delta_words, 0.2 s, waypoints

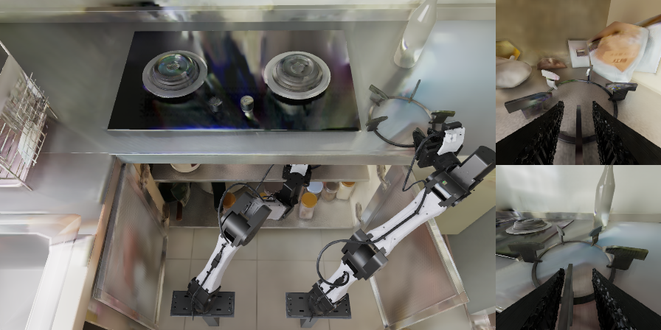R 462 823 599, -23 14 96, 97 3 23, 42. L 172 1158 738, 28 11 95, 96 0 -28, 42. Camera 1218, -2 85 52, 100 2 0

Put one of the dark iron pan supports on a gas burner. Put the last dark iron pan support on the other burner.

R left 11 up 2 away 7 tipaway 1 cw 1 tipright 1 close 1 L right 4 down 12 away 11 tipnear 1 tipleft 1 close 1
